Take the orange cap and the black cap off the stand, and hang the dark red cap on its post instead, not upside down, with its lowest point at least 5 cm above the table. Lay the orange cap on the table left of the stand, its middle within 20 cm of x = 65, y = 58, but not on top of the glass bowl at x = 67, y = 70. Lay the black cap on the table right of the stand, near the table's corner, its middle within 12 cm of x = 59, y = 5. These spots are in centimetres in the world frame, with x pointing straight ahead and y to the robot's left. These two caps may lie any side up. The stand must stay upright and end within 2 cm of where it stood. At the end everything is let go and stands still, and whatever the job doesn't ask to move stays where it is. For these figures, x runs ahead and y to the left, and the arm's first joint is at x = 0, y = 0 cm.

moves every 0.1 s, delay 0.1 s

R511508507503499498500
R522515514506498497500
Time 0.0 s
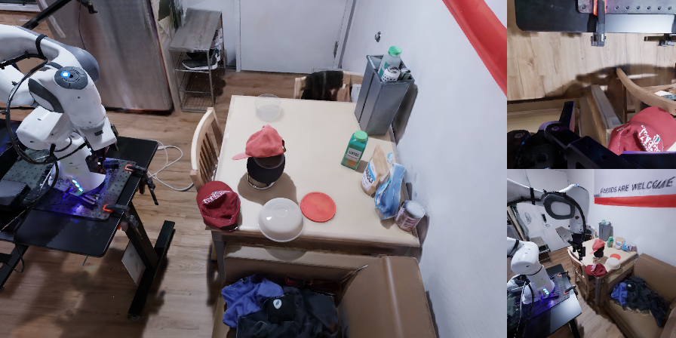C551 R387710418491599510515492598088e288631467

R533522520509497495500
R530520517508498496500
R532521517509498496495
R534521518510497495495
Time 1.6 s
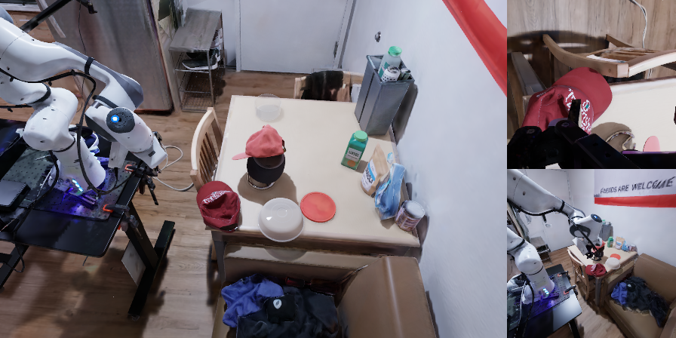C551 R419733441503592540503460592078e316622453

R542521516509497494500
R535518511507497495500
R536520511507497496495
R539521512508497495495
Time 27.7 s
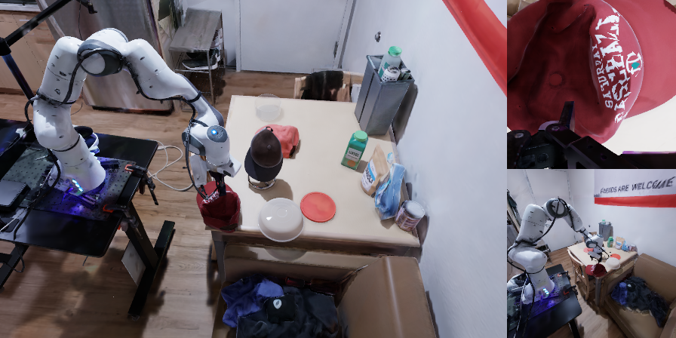C551 R465791454494600508471491595088e386647478

R489495498500495499500
R490495500501495499500
R491495501501495499500
R492495501501495499500
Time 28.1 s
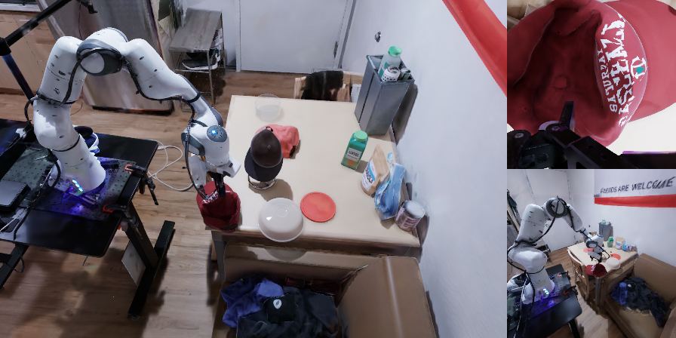C551 R464791453494600507471491595088e386647478

R492496501501496499500
R493496501501497499500
R495497501
R497498501
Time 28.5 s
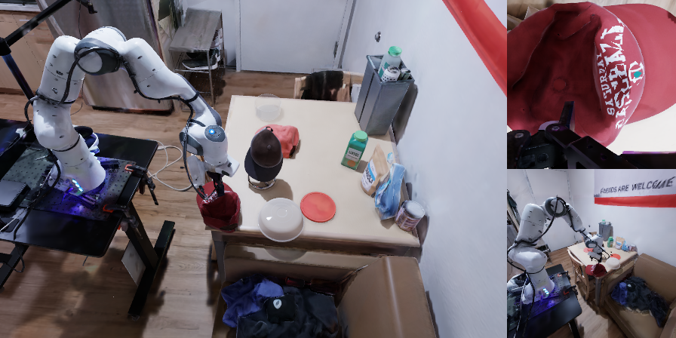C551 R463790453494600508468491594088e385646477

hold
R501501502
R502502502
R502502501
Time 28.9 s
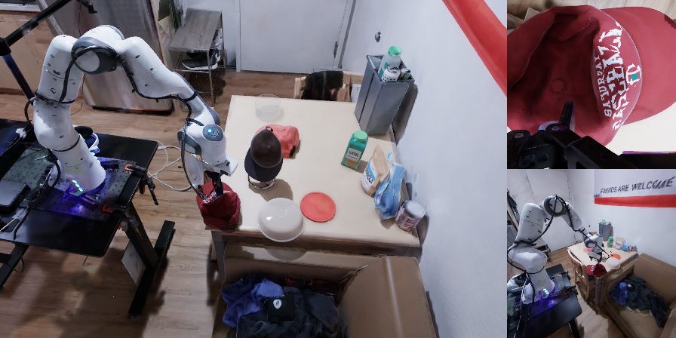C551 R462790454494600508467491594088e384645477

R502502500
R501502499
R501502498
R501502498
R501502499
R501502499
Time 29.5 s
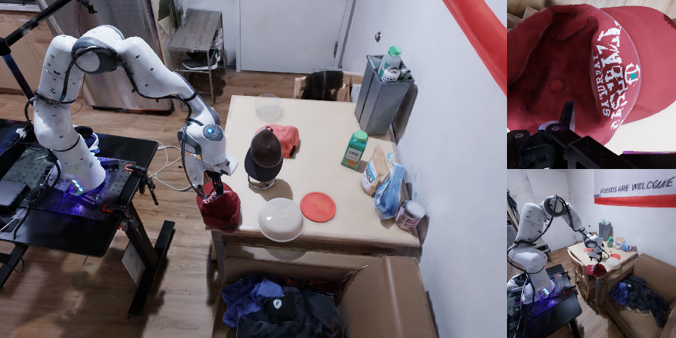C551 R462790454494600508467490594088e384645477

R502501500
R502501500
R502501500
R500516500500499499500
R499531501500497498500
R497537501500497497500
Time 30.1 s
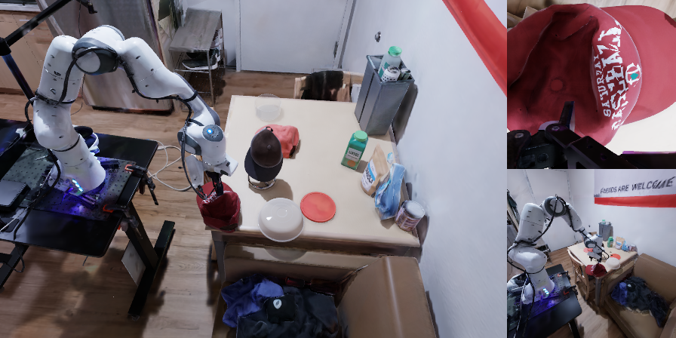C551 R462792454495600508466491594088e385646476

R496540501501497498500
R497537501501498498500
R499531502502498498500
R502523502502498498500
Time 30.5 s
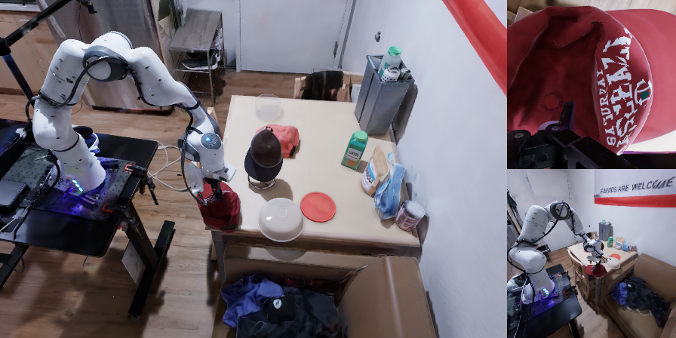C551 R460802454496600507464492593088e390651476

R504518502
R506515502
R506513502
R505512502
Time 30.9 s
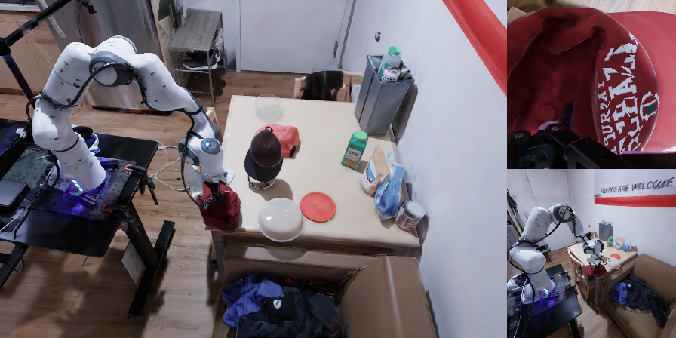C551 R460808455496600507463492593088e392654475

R505512501
R505512501
R505512501
R505510501
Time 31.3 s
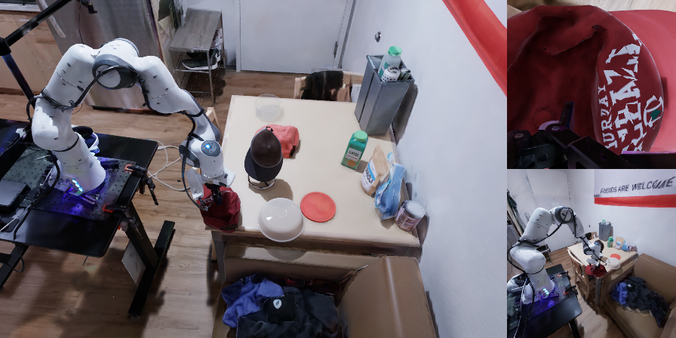C551 R460811455496600507463492593088e394656475

R504507501
R504504501
R504502501
R505501500
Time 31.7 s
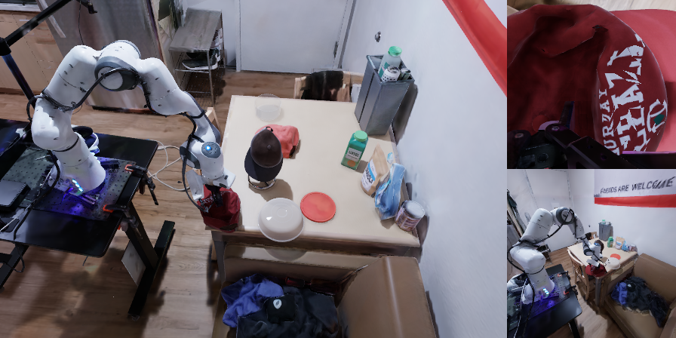C551 R460813455496600507463492593088e395657475

R504501500
R503501500
R502501500
hold
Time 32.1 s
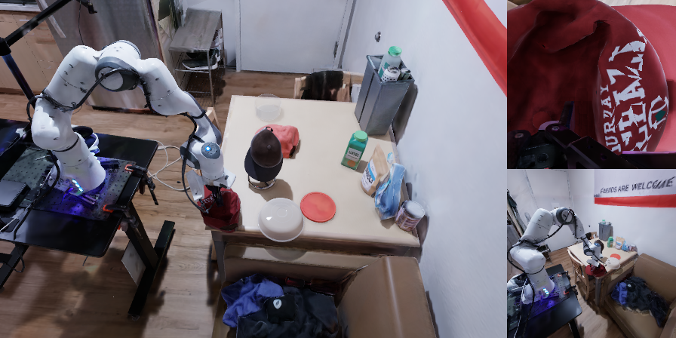C551 R461813455497600509463491592088e395658475

hold
hold
hold
hold
R499500500500500500460
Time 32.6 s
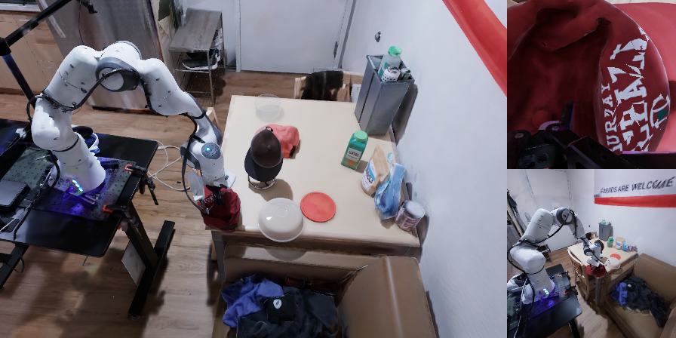C551 R461813455497600509463491592088e395658475

R499500500500500500460
R499500500500500500460
R499500500500500500460
R498500501500500500460
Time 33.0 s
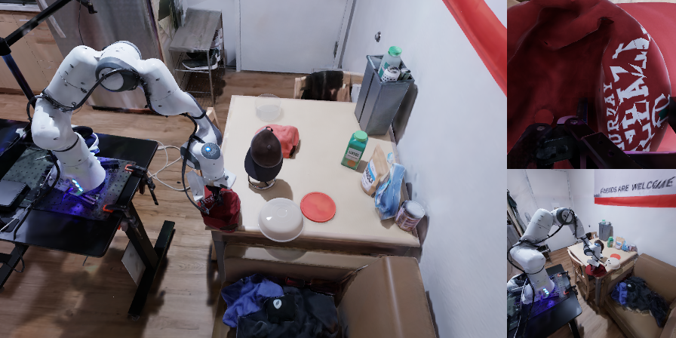C551 R461813455498600509463491592067e395658475

R498500501500501500460
R498500501500501500460
R498500501500501500460
R498500501
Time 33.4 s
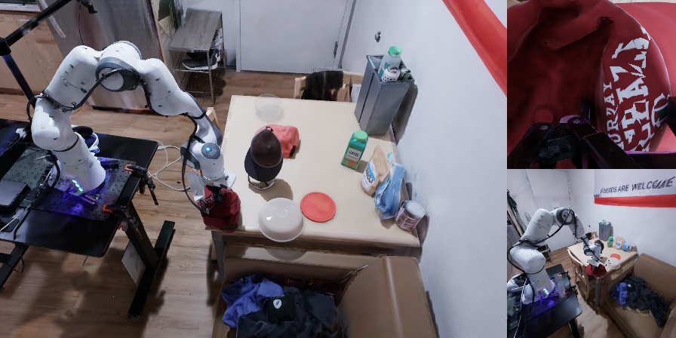C551 R461813455498600509463491592065e395658475

R498500501
R498500501
R498500501
R501493501
R504485500
R507478500
R510471499
R508473499
R504478498
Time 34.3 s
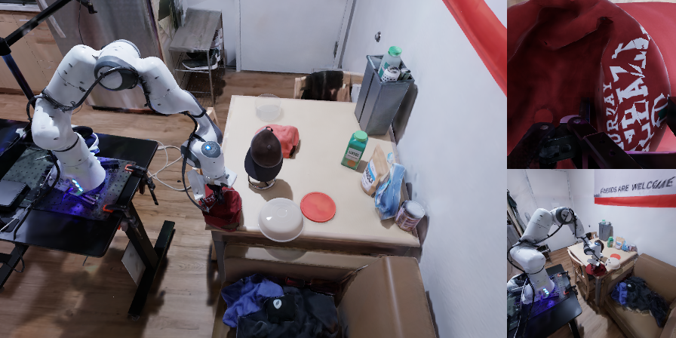C551 R464809455500600509464492593064e394657475

R500484498500499503490
R497488497499499504490
R498491497
R499494499
